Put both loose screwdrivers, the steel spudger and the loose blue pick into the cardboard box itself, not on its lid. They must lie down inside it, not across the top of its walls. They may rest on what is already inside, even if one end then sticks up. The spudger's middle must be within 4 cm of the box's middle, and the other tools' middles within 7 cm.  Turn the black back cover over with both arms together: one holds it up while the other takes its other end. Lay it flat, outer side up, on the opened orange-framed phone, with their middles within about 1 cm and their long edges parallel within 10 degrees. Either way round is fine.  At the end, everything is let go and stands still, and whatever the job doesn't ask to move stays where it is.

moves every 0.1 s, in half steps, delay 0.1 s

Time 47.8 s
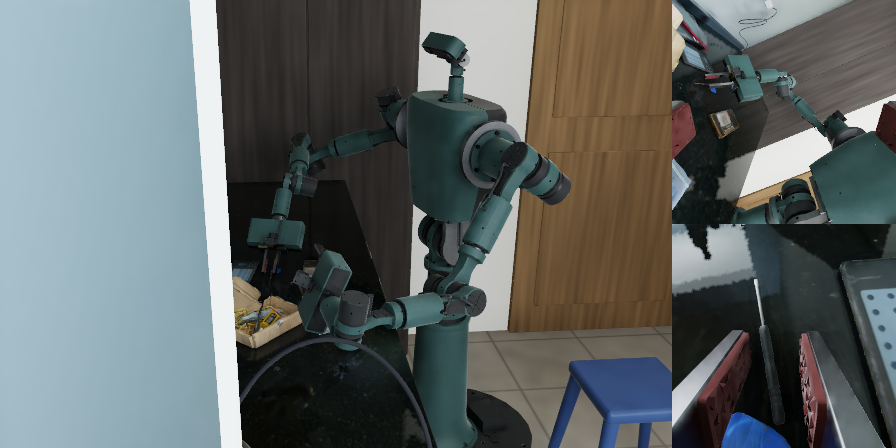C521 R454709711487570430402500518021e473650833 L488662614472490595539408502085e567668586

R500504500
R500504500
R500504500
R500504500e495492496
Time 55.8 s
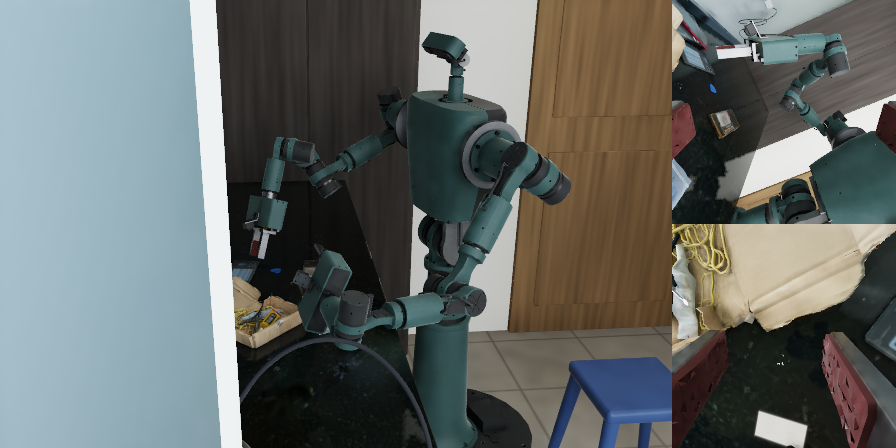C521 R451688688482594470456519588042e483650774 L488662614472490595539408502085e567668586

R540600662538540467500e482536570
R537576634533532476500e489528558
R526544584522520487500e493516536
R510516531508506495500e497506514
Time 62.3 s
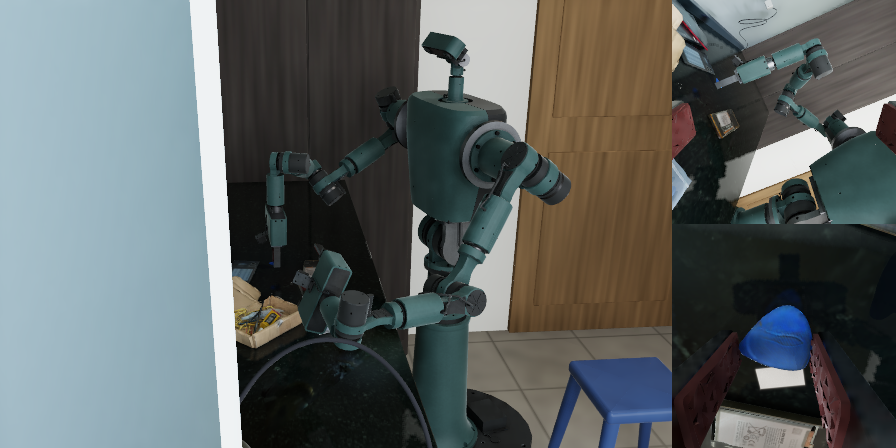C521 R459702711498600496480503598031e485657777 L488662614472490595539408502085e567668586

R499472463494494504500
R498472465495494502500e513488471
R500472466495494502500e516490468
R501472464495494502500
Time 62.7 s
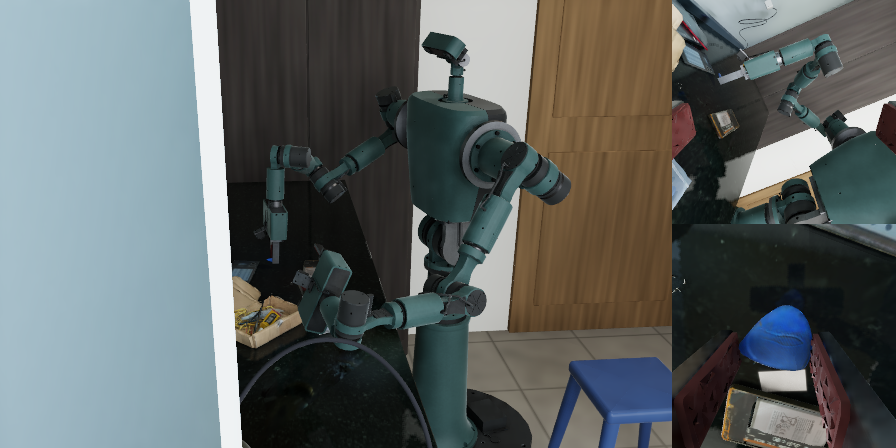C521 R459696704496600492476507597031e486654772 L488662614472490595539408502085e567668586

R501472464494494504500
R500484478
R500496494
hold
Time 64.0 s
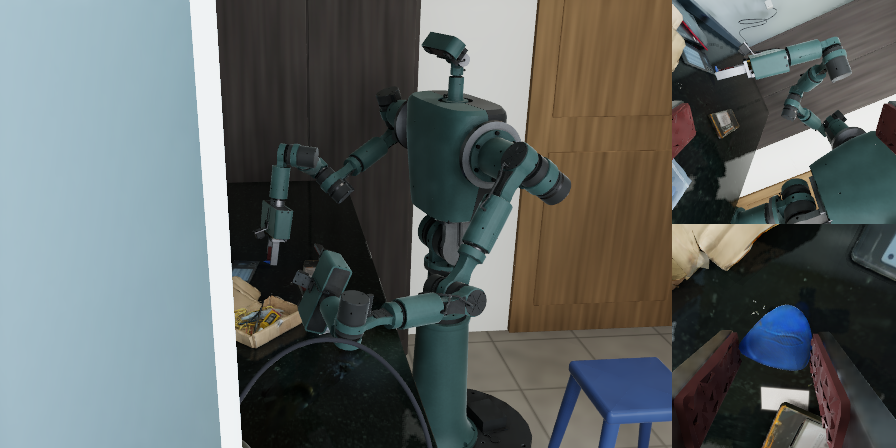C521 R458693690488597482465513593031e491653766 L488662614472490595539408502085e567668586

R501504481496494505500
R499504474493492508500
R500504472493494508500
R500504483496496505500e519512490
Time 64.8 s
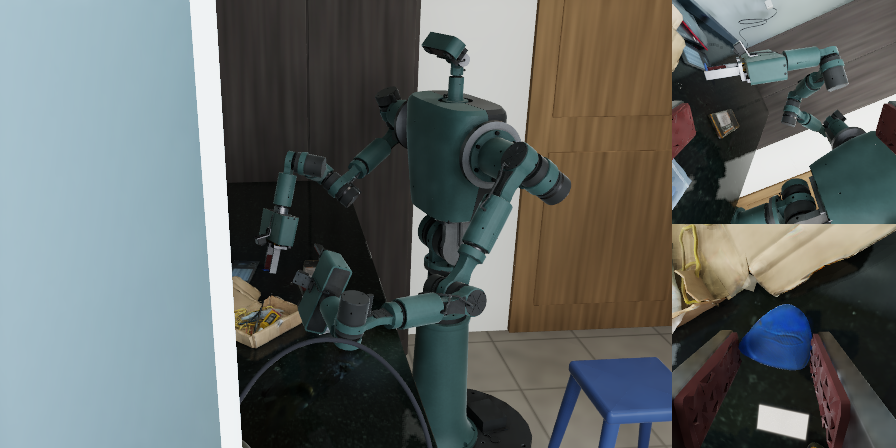C521 R458695680480594471456517588031e495657764 L488662614472490595539408502085e567668586

R500504483496494505500
R499506474495494509500
R500504470493494508500e521512491
R500502483496496505500e518510492
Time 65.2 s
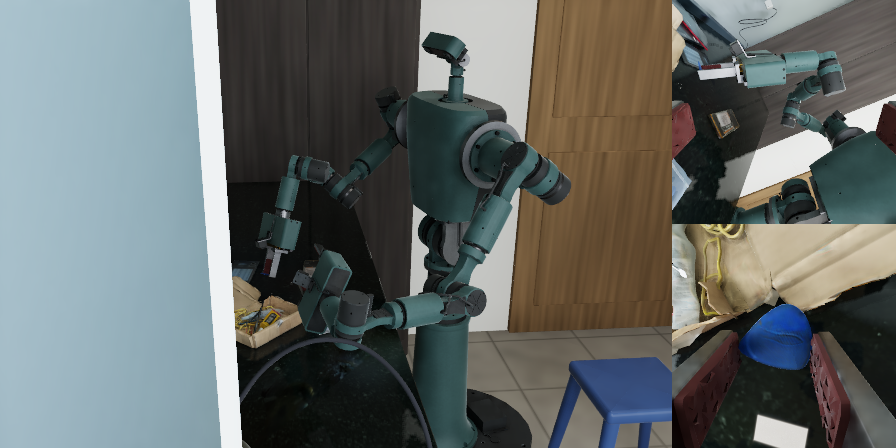C521 R458695676477592467451518585031e497658764 L488662614472490595539408502085e567668586

R501504481494496504500
R499504474493492506500
R500506472493492508500
R500504483496496505500
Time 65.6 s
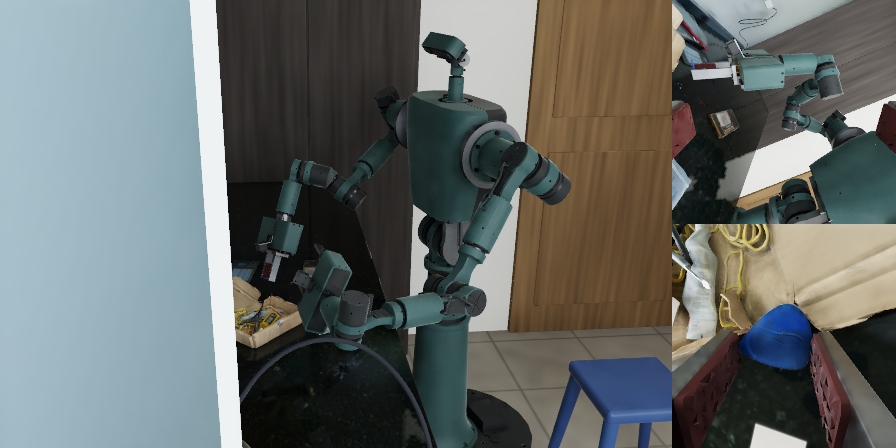C521 R458696671475589462447520582031e499659762 L488662614472490595539408502085e567668586

R500504483496496505500
R499504474493494508500
R500504472493492508500e517510494
R500504483496496505500e515508493
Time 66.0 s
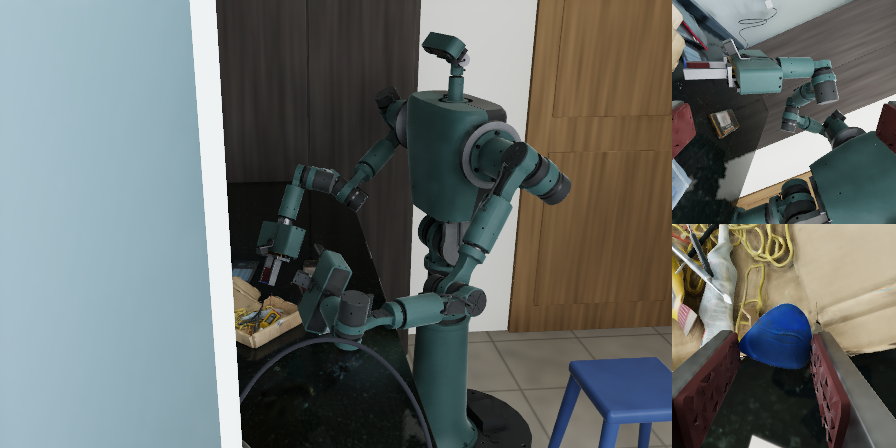C521 R457697666471586457441520579031e501661762 L488662614472490595539408502085e567668586

R501504481494496504500
R501504475493494506500
R500504472493492508500
R501502481496494505500
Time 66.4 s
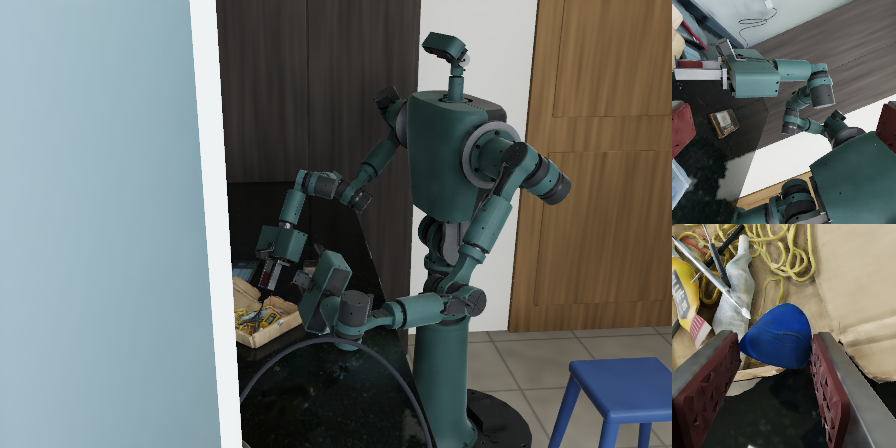C521 R457698662470583453438521576031e503662761 L488662614472490595539408502085e567668586

R500504483496496505500
R499504474493494508500
R500506472493492508500
R500504483496496505500
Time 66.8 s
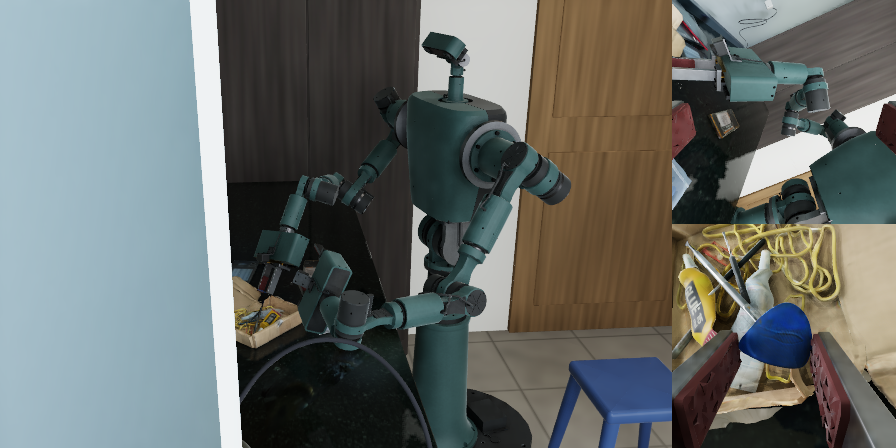C521 R457699657468579448434521572031e504662761 L488662614472490595539408502085e567668586

R500502483496496505500
R501504475493494506500e515506493
R500506472493492508500e518506492
R501504481494496504500
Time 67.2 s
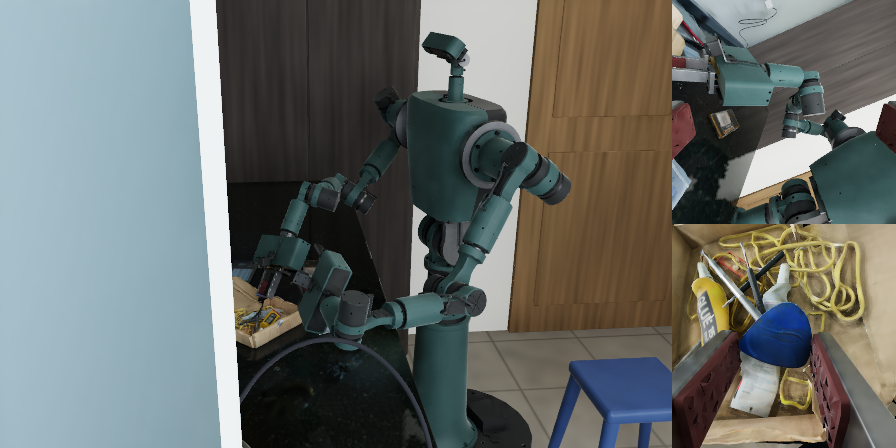C521 R457699653467576444430520568031e506663760 L488662614472490595539408502085e567668586

R501502481494496504500
R501504475493494506500
R500504472493492508500
R500502483496496505500
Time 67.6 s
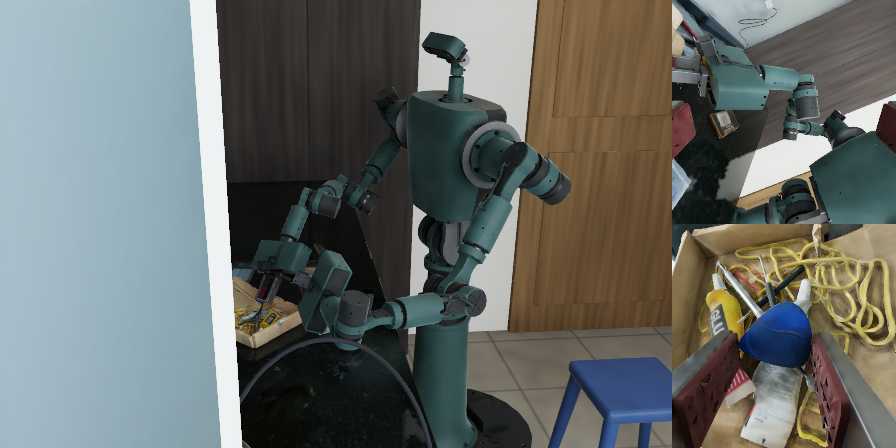C521 R457700648466571439426520564031e508663759 L488662614472490595539408502085e567668586

R500504483496496505500
R501504475493494508500
R500504472493492508500
R500504483496494505500
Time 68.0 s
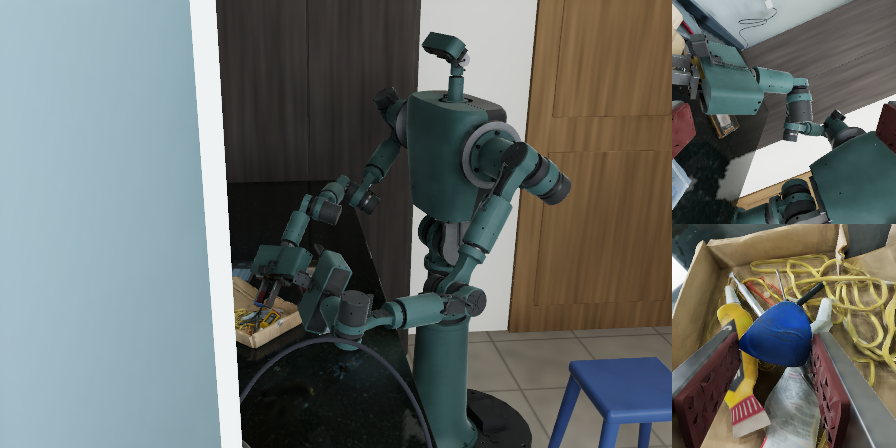C521 R457701643465567434423519560031e509663758 L488662614472490595539408502085e567668586

R500506494
R501510498
R500506500500500500514
R500500500500500500508
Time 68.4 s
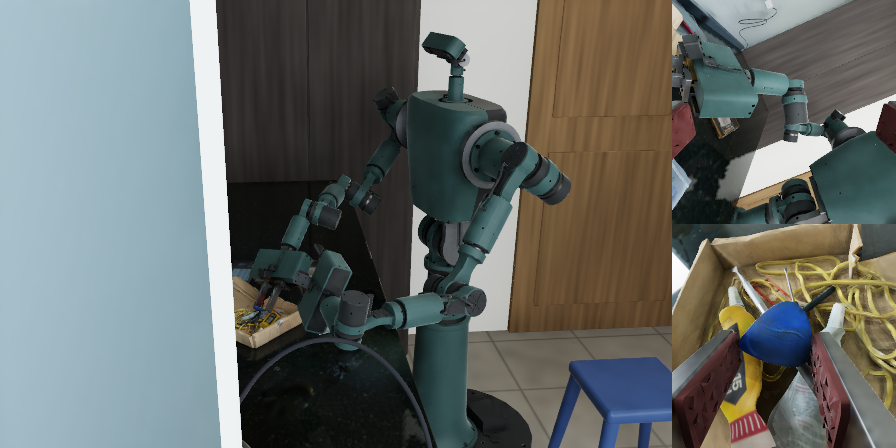C521 R457702642466566433421519559035e509663758 L488662614472490595539408502085e567668586

hold
hold
hold
hold
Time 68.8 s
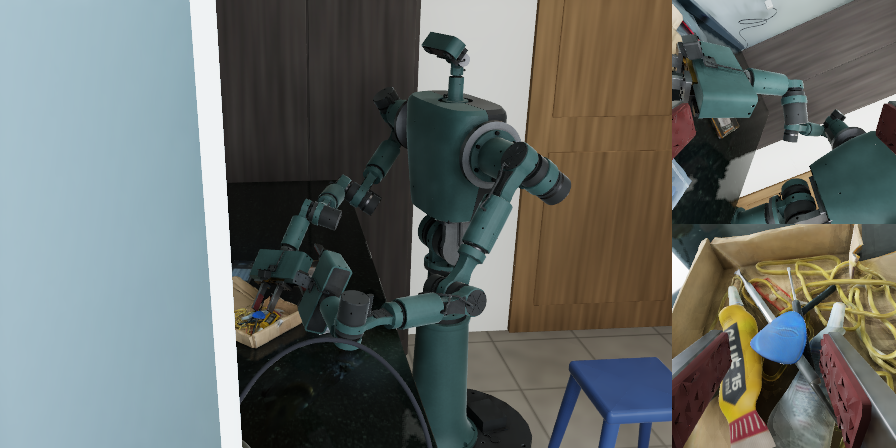C521 R457703642466566433421519559040e509663758 L488662614472490595539408502085e567668586

hold
R500476500500500500515
R500452500500500500515
R485438516499512491537
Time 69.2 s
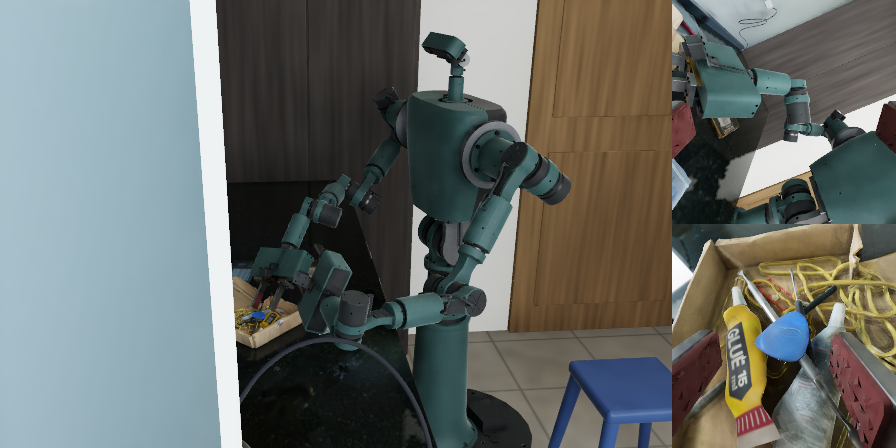C521 R457700642466566433421519559052e509662758 L488662614472490595539408502085e567668586

R473432533501524481531
R469432537501526479518
R472436534500526478500
R473438537500528478500
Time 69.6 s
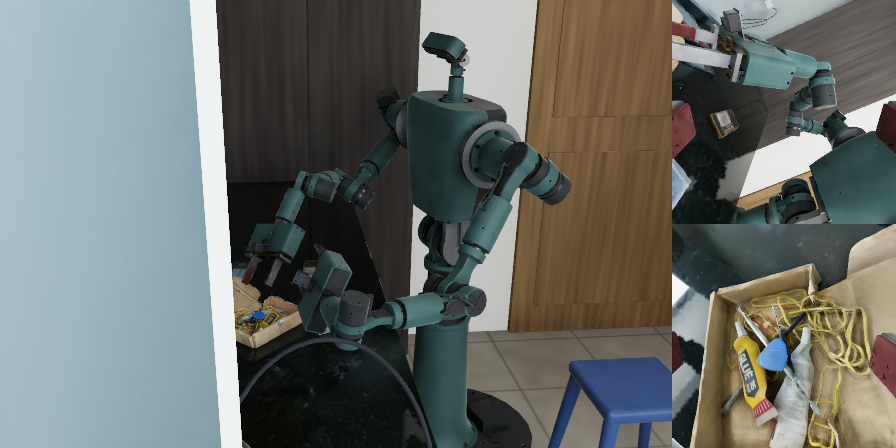C521 R453686648464571439435528570086e504657757 L488662614472490595539408502085e567668586

R473438539500528478500
R474438540499528480500
R477438538499528480500
R486464520498514489500
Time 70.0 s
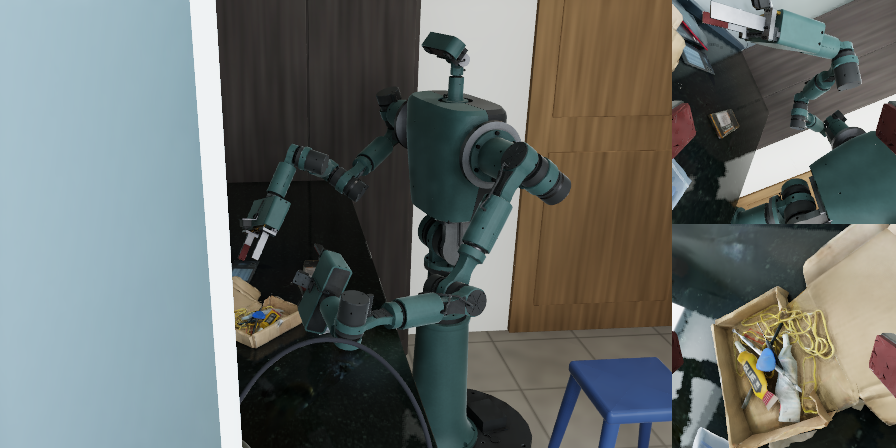C521 R447673656464576446456537582086e499651756 L488662614472490595539408502085e567668586

R496488505
Re507500494
Re507500492
hold
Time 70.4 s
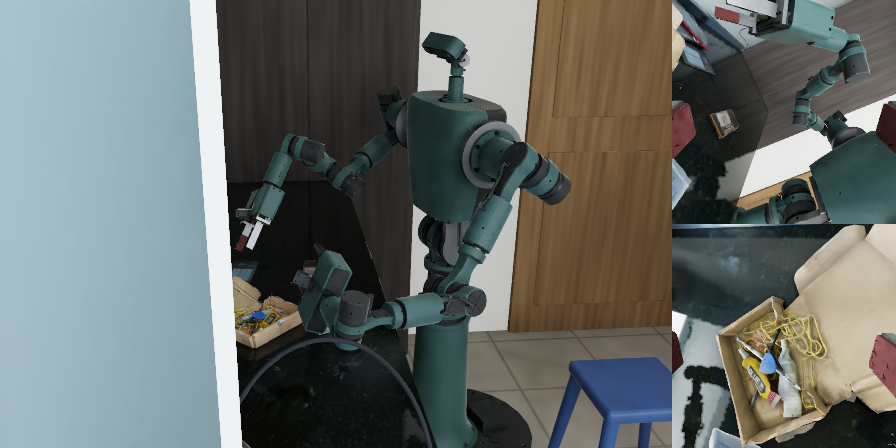C521 R445669658464577447461539583086e498648756 L488662614472490595539408502085e567668586

hold
hold
R492474516502514490500
R484448532501526481500
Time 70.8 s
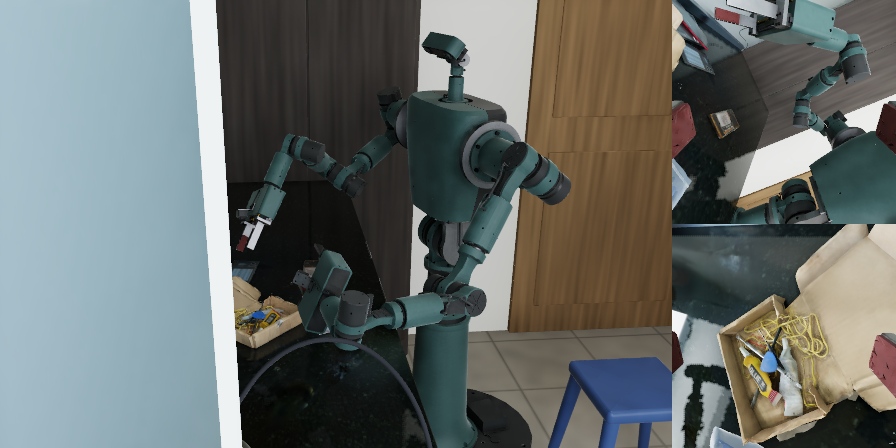C521 R445669660465579449466540585086e499648755 L488662614472490595539408502085e567668586

R501440549496526483500
R516470532498512489500
R505492508e512502492
Re512502492
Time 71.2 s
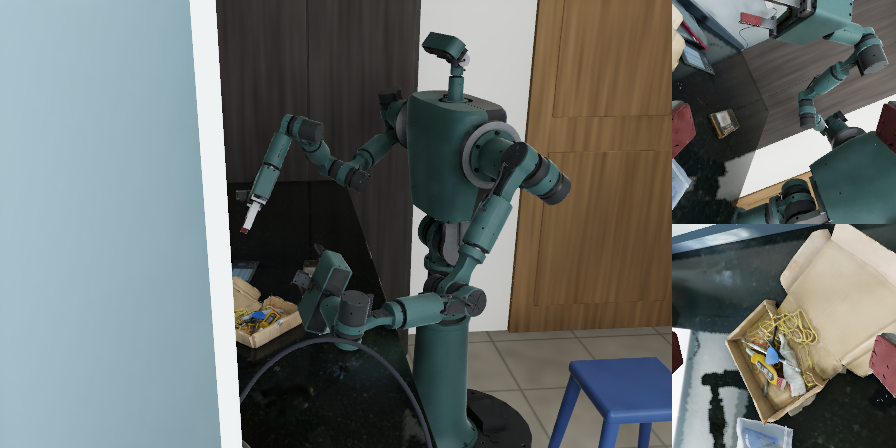C521 R445660665465580451478544587086e500646752 L488662614472490595539408502085e567668586

hold
hold
hold
hold
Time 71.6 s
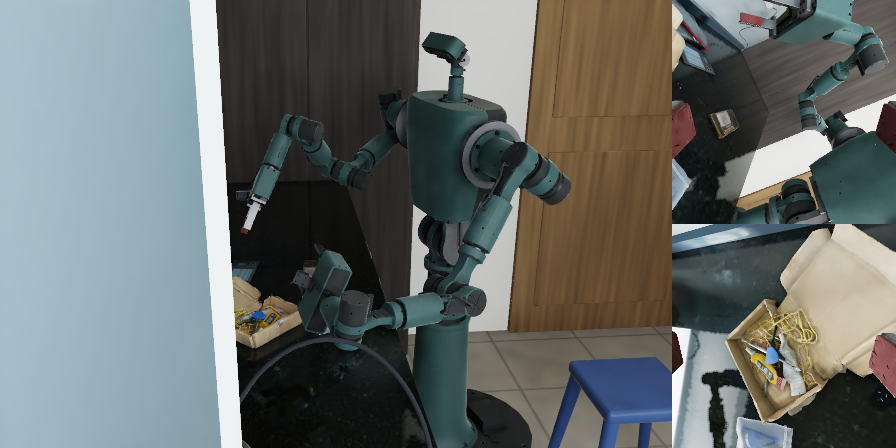C521 R446660665465580451478544587086e501646752 L488662614472490595539408502085e567668586

hold
R499502502501502498500e500500500
R495508507500506496500e497500503
R492518516499514491500e493504508
R488526526499520485500e488504510
R485532533501526481500e484504513
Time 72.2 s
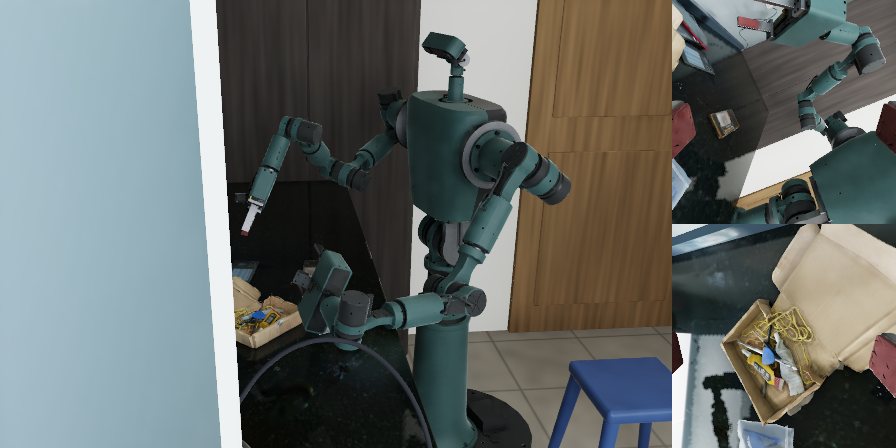C521 R445663667466582453487545588086e500647753 L488662614472490595539408502085e567668586

R482538538500532478500e481504516
R481544546501536475500e479508522
R480550554502540473500e478508524
R480552559502546473500e477512528
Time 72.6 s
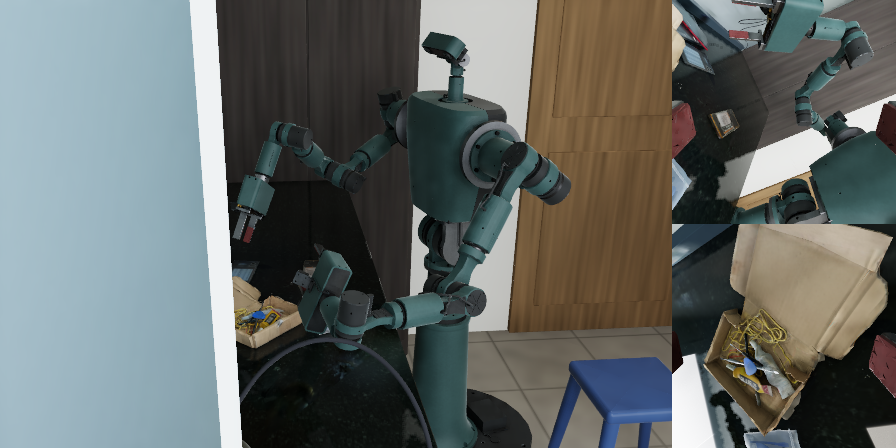C521 R441671676470587461517545588086e496648756 L488662614472490595539408502085e567668586

R481556563502550473500e476512530
R481556568502550471500e475512531
R483556573504552472500e475512531
R485556574505554474500e477512534
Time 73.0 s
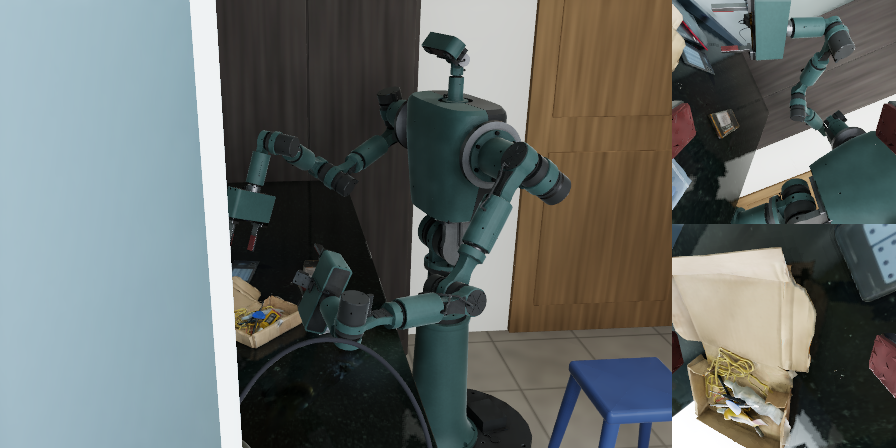C521 R437683690477593472557536574086e491650763 L488662614472490595539408502085e567668586

R489556575507556475500e478512535
R490552577507556475500e478510535
R493548574508554478500e481510533
R494546573510552480500e484510532
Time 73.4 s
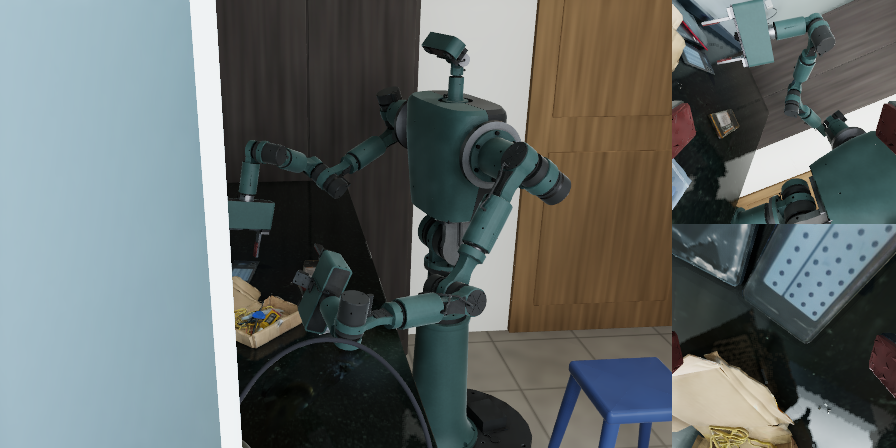C521 R435694705486598485588519544086e487653770 L488662614472490595539408502085e567668586

R496540567508548484500e484510530
R500536564509544486500e487510529
R500530556509540486500e488506526
R501524548508534490500e490504522
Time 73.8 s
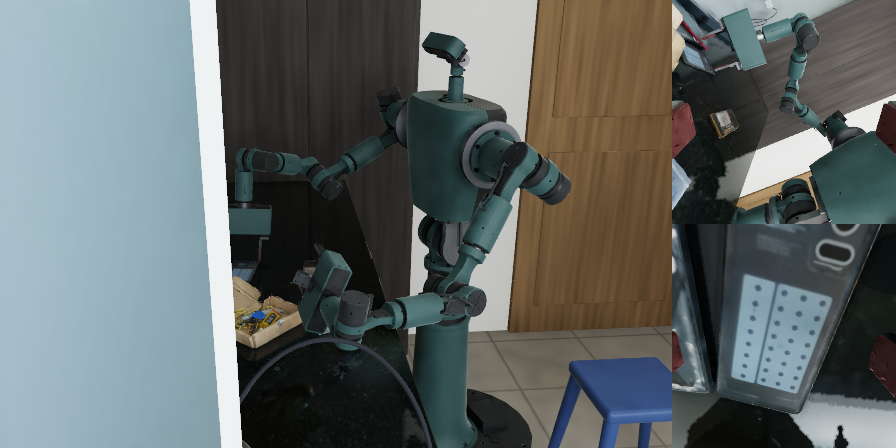C521 R435702719495600495599506512086e484655776 L488662614472490595539408502085e567668586

R500520539507526492500e493506519
R500514530505520493500e495504513
R500508517503512497500e496504509
R502504507e499502504
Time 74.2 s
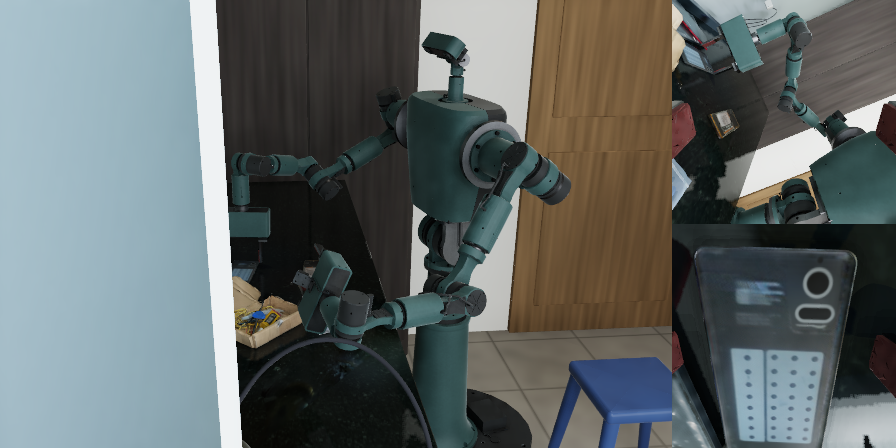C521 R435706726500600500600500494086e482655779 L488662614472490595539408502085e567668586

hold
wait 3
R500502500
R498504499
R498504499
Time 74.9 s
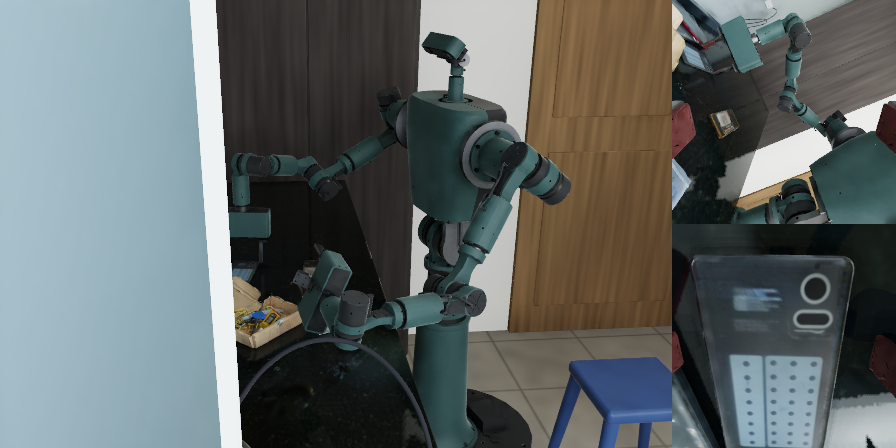C521 R435707727500600500600500493086e482655779 L488662614472490595539408502085e567668586

R500506500
R500506500
R498506499
R498506499
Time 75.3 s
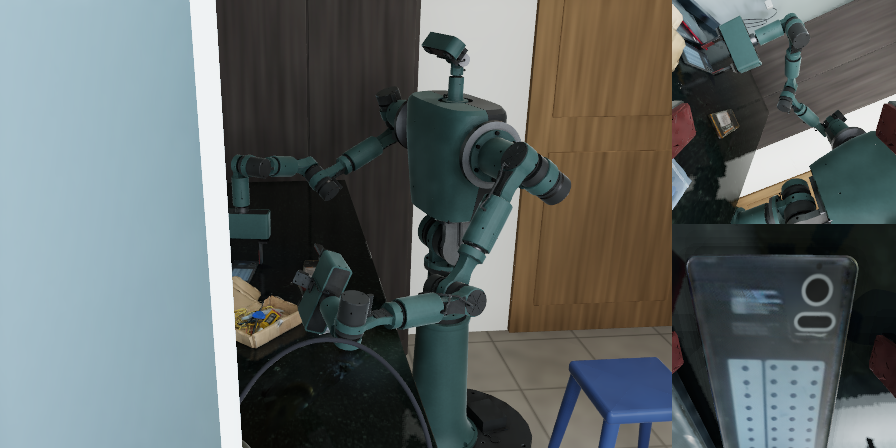C521 R435708727500600500600500492086e482656779 L488662614472490595539408502085e567668586

R501506498
R500506500
R498506499
R498506499
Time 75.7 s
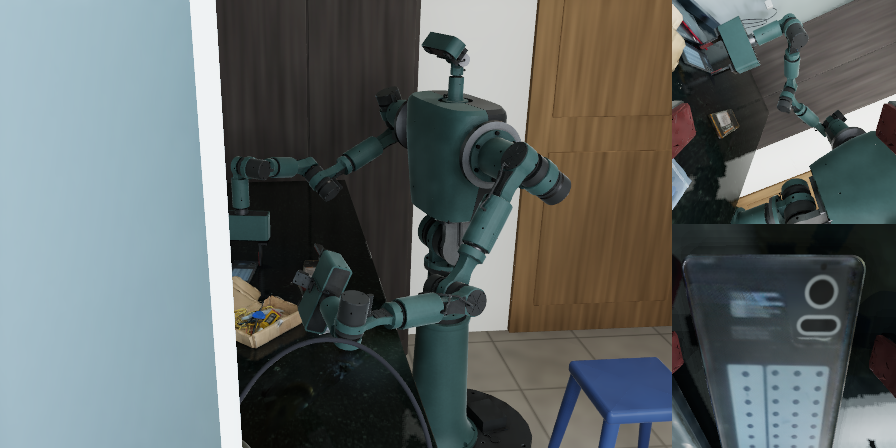C521 R435709727500600500600500492086e483656779 L488662614472490595539408502085e567668586

R500506500e509508493
R500506500e509508493
R501506498
R500506500
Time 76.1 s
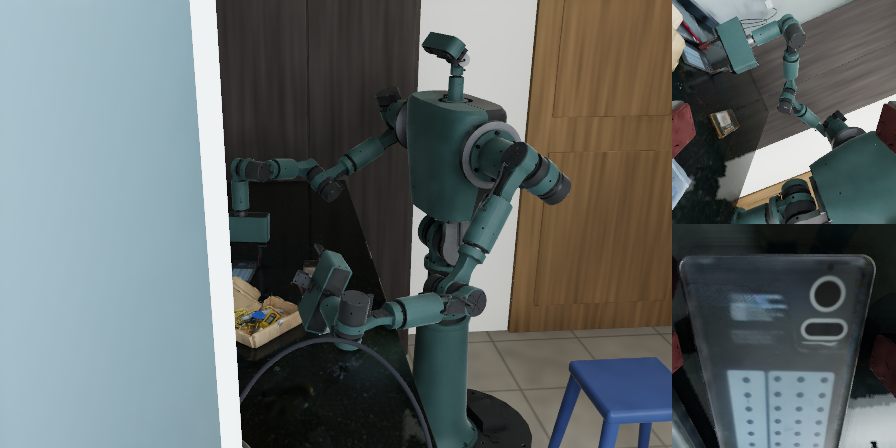C521 R435710727500600501600500492086e484657778 L488662614472490595539408502085e567668586

hold
R500504500
hold
R501504498
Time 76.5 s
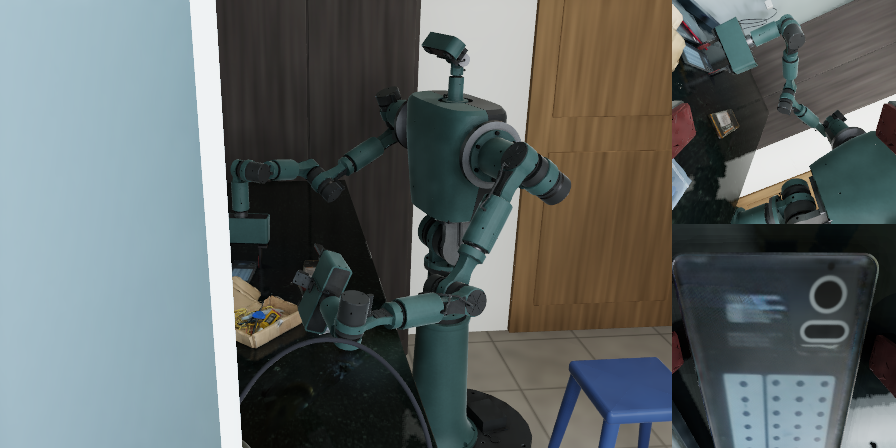C521 R435711727500600500600500492086e484657778 L488662614472490595539408502085e567668586

R500504500
R500504500
R500500500
R500500500
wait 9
R500502500
R500502500499500502480
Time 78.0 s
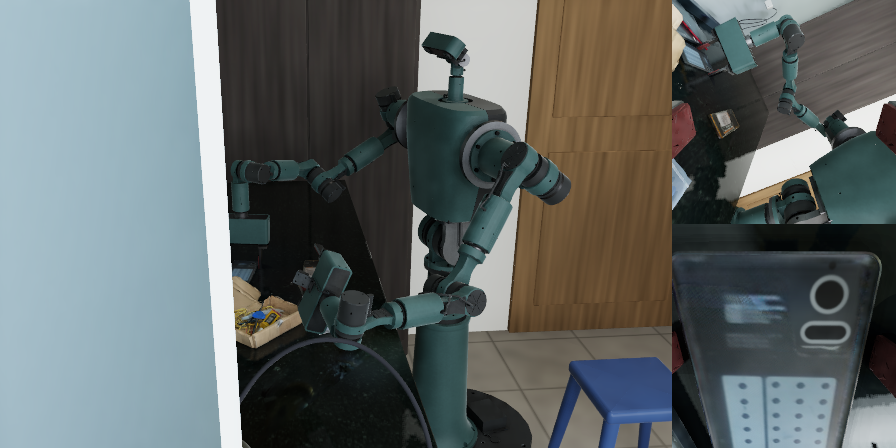C521 R435711727500600500600500492086e484657778 L488662614472490595539408502085e567668586

R500502500499500502480
R500502500500500500490
R500500500500500500490
R500500500500500500490
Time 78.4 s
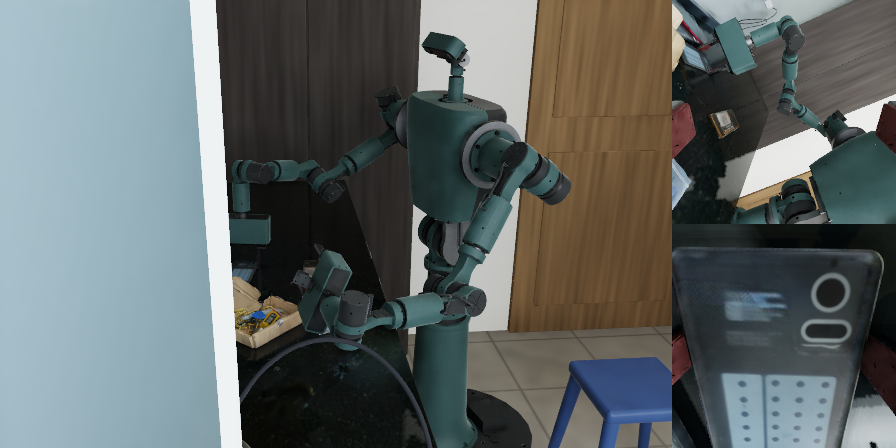C521 R435711727499600500600501493076e484657779 L488662614472490595539408502085e567668586

R500488500500500500505
R500474500
R500452500
R500434500
R482426485496492511500
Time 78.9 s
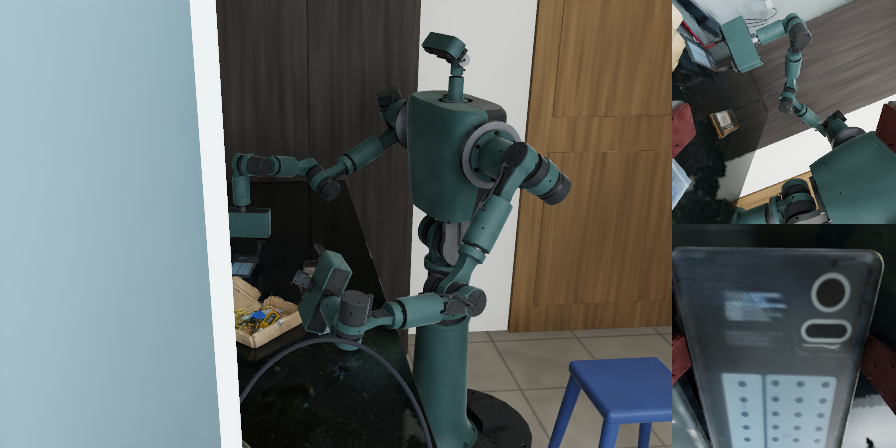C521 R435705727500600501600500493076e483655778 L488662614472490595539408502085e567668586

R465426468490484520500
R476458478493490512500
R494488493
hold
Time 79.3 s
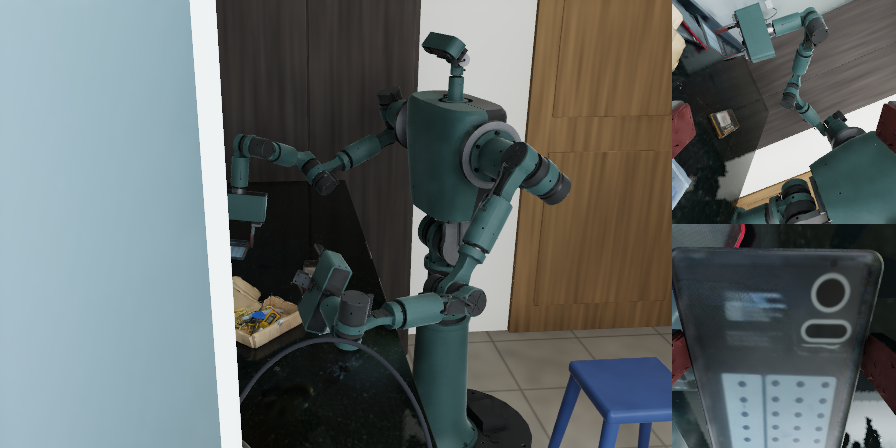C521 R431693723491599496600509499076e481651777 L488662614472490595539408502085e567668586

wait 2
R495498496499498504500e499502502
R483490483495492513500e500504504
R469480463490482522500e500504506
R459468444485474533500e499504508
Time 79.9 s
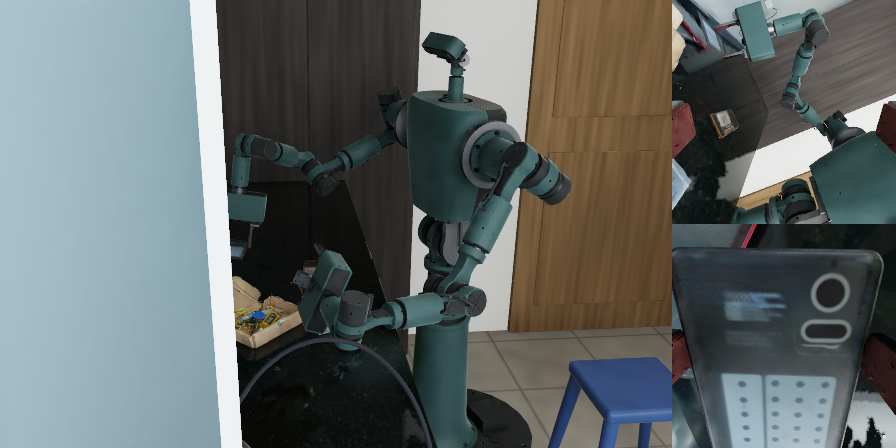C521 R428691720485599492599515503076e480651778 L488662614472490595539408502085e567668586

R455454427484466543500e498508512
R460440412484456549500e500508513
R474428398482450555500e499510515
R496416385482444559500e498510516
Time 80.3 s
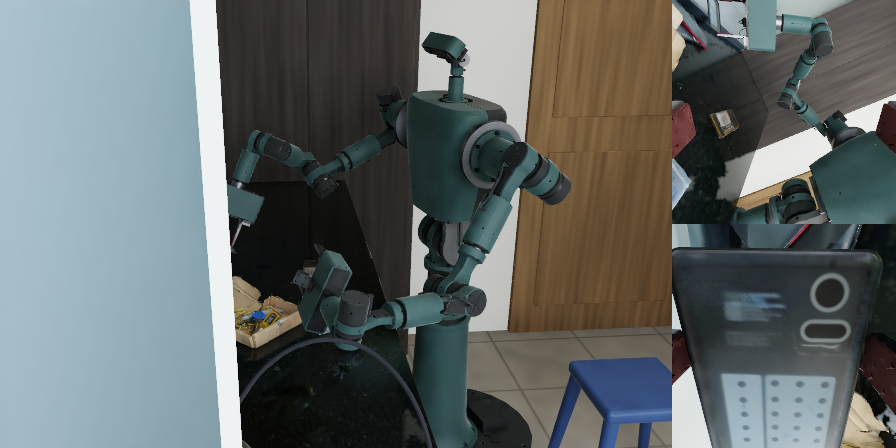C521 R419678700455584468579553529076e480653780 L488662614472490595539408502085e567668586

R523408381484440560500e498510516
R552406378484436560500e500510517
R583412382484436560500e500512517
R608420393485438558500e500512517
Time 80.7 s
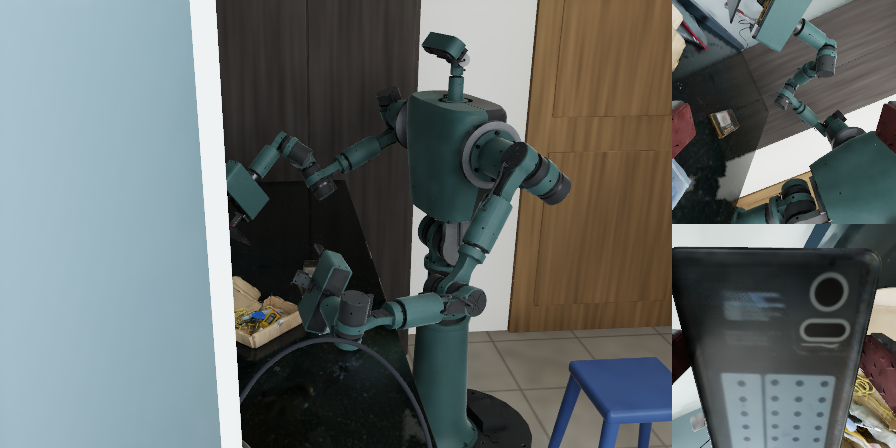C521 R427660677445558439535581546076e480654783 L488662614472490595539408502085e567668586

R628430409487440553500e501510515
R634442426489444547500e501510513
R630456444489452541500e500508511
R615468462489460530500e500508511
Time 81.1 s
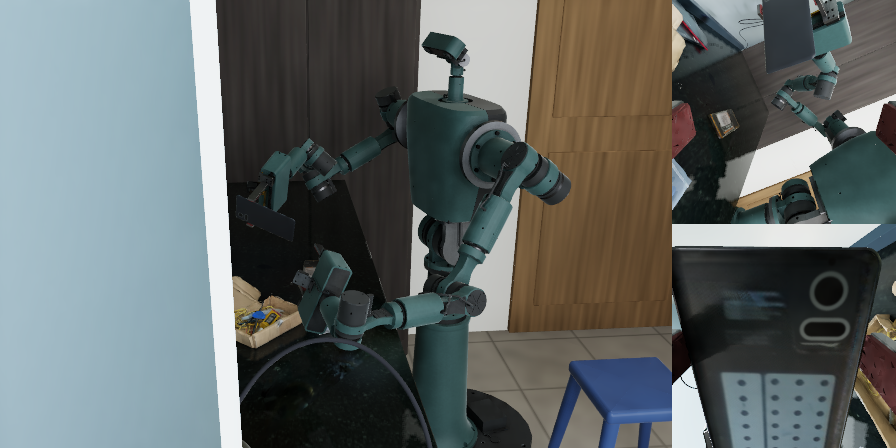C521 R454646659460532414482589541076e480657786 L488662614472490595539408502085e567668586

R589480478492470522500e501506509
R553490490495484513500e500504504
R518496496499494504500e500500500
hold
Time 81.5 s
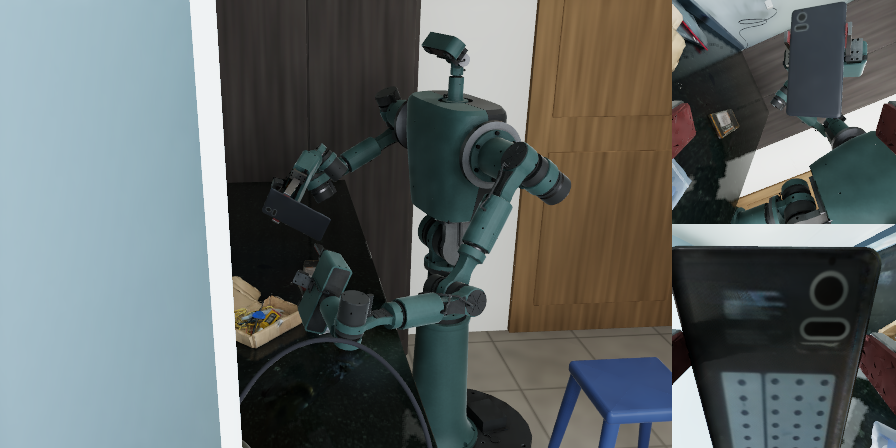C521 R469642654473523406462587532076e480658788 L488662614472490595539408502085e567668586

hold
hold
hold
L496492539510508502500e485506524
L489470626528528504500e445510580
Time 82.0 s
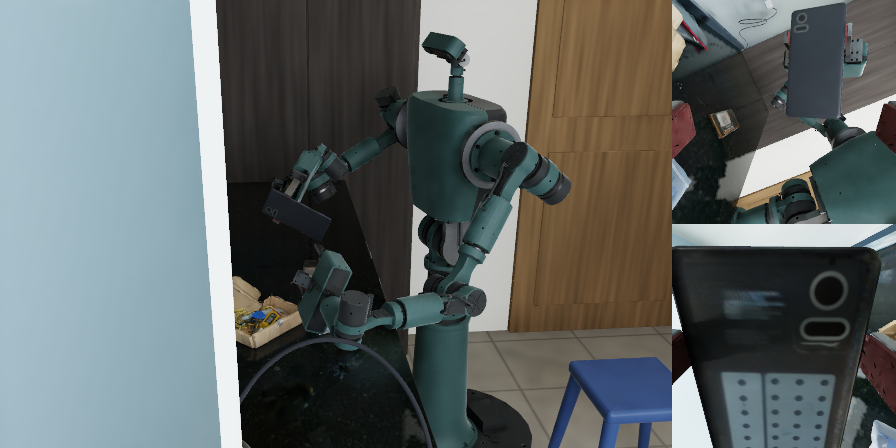C521 R469642654473523406462587532076e480658788 L488661615473488595539408500085e566668589

L491446689542544507500e418504621
L500446660534540506500e433496605
L503472572516518504500e469494548
L501494513
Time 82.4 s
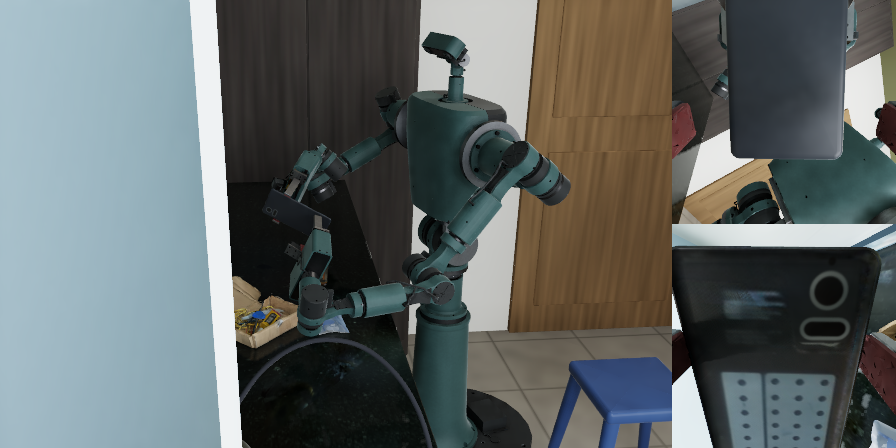C521 R469642654473523406462587532076e480658788 L487653645497466594539413470085e555669606

hold
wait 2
L500498506
L502498511
L504498512
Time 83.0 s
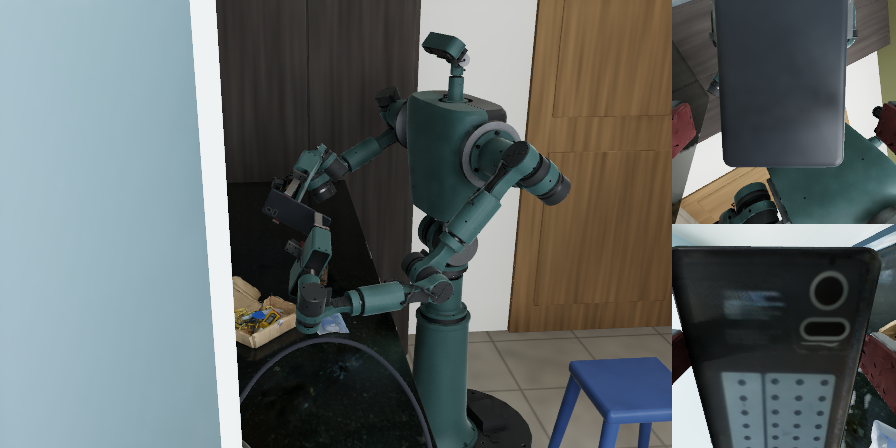C521 R469642654473523406462587532076e480658788 L487653647498465594539413469085e554669607

L504500508
L502500507
L502500507
L504498508
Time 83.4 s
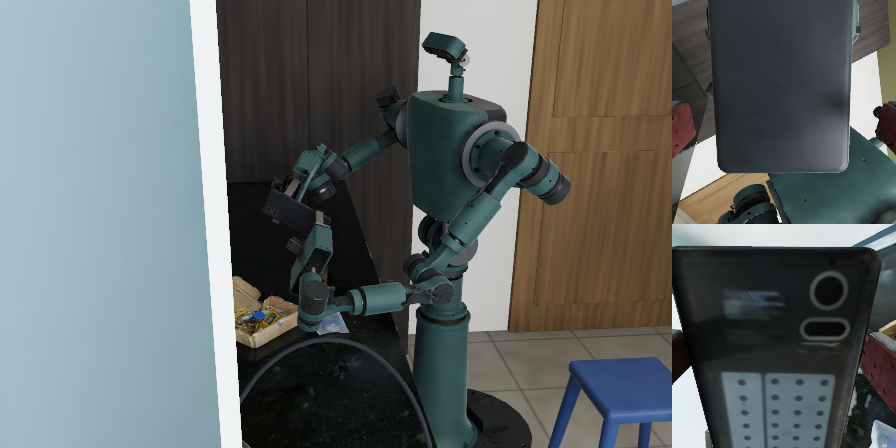C521 R469642654473523406462587532076e480658788 L488652648498465594539413469085e555671609

L504498508
L502500507
L502500507
L502500507
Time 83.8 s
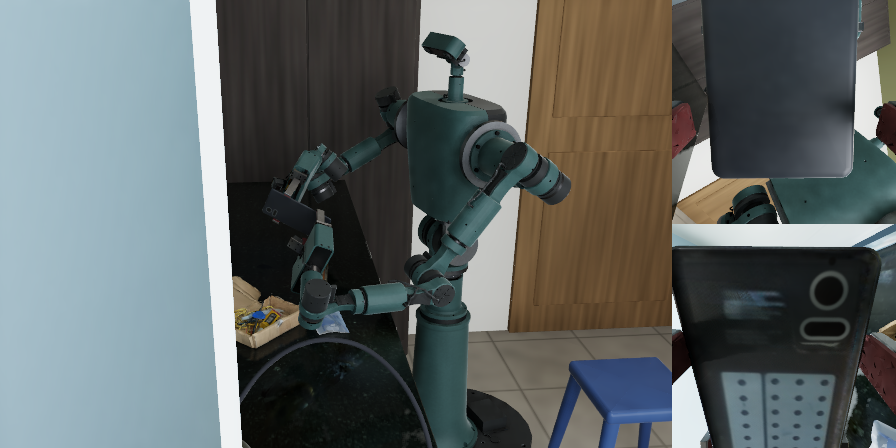C521 R469642654473523406462587532076e480658788 L488652650498465594539413469085e556672610

L502500507
L502498507
L502498505
L502500505
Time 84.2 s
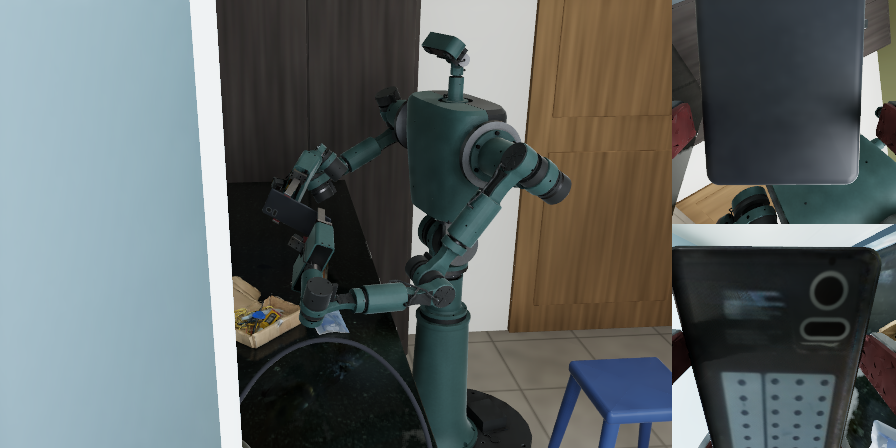C521 R469642654473523406462587532076e480658788 L489651651498465594539413469085e557673611

L502500507
L502498507
L502498507
L502500505
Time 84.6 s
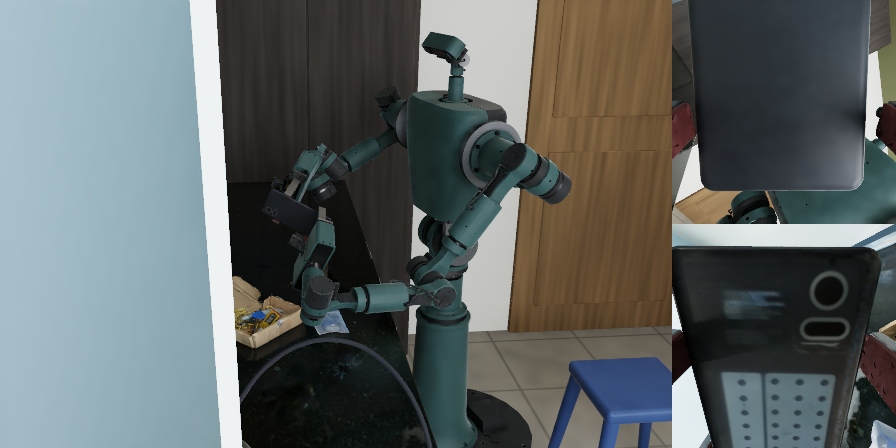C521 R469642654473523406462587532076e480658788 L489651652498465594539413469085e557674612

L501500503499500497483
L499500502499500497483
L500500500500500500493
L500500500500500500493
